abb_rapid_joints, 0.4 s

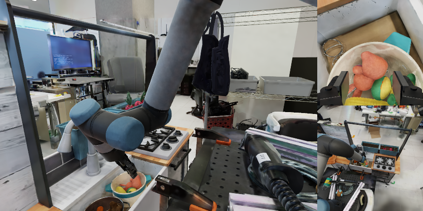R joints -190 -30 95 -156 -120 -260, 628 -97 124, -8 -49 -87, -94 32 -10, 44. Camera 274 355 502, 45 -86 -25, -89 -46 0
MoveAbsJ [-189.7,-29.6,94.9,-156.1,-119.9,-259.6], vmax, fine, tool0;
g_MoveTo 44.0;

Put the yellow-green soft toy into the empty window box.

MoveAbsJ [-189.5,-28.8,95.1,-157.4,-120.1,-261.1], vmax, fine, tool0;
g_MoveTo 44.2;
